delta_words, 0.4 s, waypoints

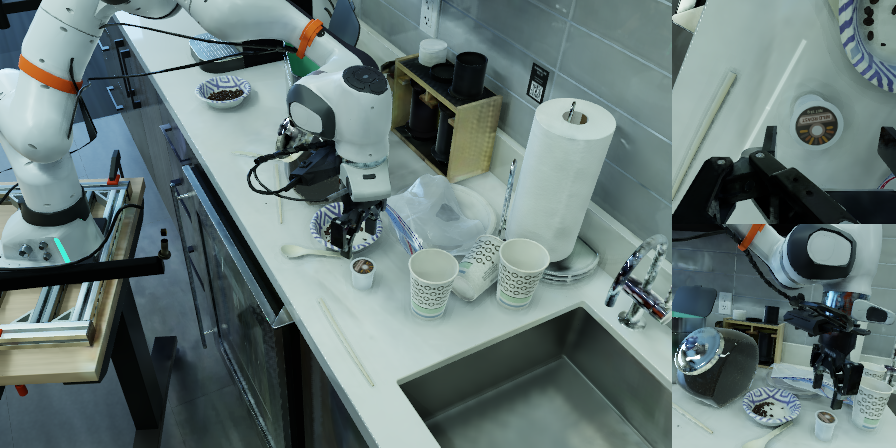R 45 820 897, 0 100 2, 59 -1 81, 76. Camera 921, 0 65 76, 100 0 0

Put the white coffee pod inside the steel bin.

R right 9 down 58 near 6 tipnear 1 close 1
